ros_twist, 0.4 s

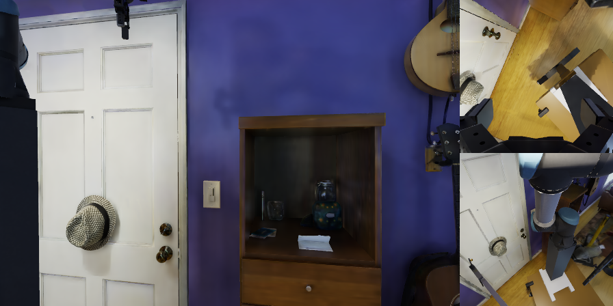R 333 11 304, 4 0 -100, -67 -74 -2, 85. Camera -145 -714 -93, 84 54 -1, 54 -84 0

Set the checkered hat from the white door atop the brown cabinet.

twist: {linear: {x: 0.044, y: 0.152, z: -0.182}, angular: {x: -0.03, y: -0.29, z: 0.27}}
gripper: {position: 0.085}
